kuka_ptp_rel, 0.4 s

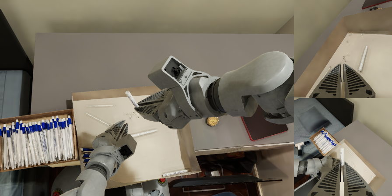R joints 43 -46 -122 -99 109 -55 11, 559 -76 309, 25 40 -88, 77 -63 -7, 8. L joints 46 37 66 -115 -36 55 17, 585 -50 60, 66 -39 -64, -73 -54 -42, 8. Camera 372 27 881, 34 -19 -92, -14 -98 15

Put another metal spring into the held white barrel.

R: PTP_REL {A1 -3.36, A2 0.76, A3 3.62, A4 2.64, A5 7.01, A6 1.98, A7 -7.21}
R: GRIP(4.7)
L: PTP_REL {A1 2.08, A2 -13.21, A3 -10.22, A4 12.30, A5 -8.06, A6 6.46, A7 3.14}
L: GRIP(7.1)
